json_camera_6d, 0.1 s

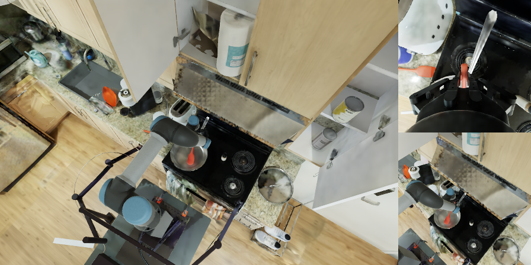R -28 -4 1849, 4 30 95, 98 16 -9, 16. Camera 1825, 0 -46 -89
{"arm": {"position": [-0.028, -0.004, 1.849], "rotation": [0.181, -0.940, 0.288, 0.983, 0.162, -0.092], "gripper": 0.016}}

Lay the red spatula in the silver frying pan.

{"arm": {"position": [-0.060, -0.014, 1.854], "rotation": [0.155, -0.952, 0.265, 0.987, 0.140, -0.076], "gripper": 0.000}}
